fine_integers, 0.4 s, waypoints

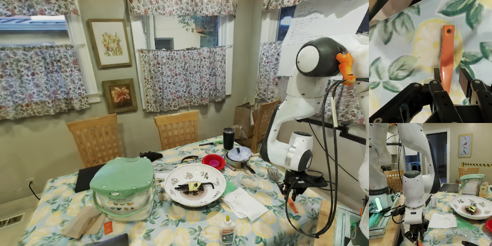R 248 -267 27, 0 0 -100, 78 63 0, 31. Camera 161 560 711, 63 -69 -36, -76 -65 -6
24833,-26710,2745,13582,28321,51,3086

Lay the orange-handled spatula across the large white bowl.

24859,-27202,1973,13604,28344,-58,3052
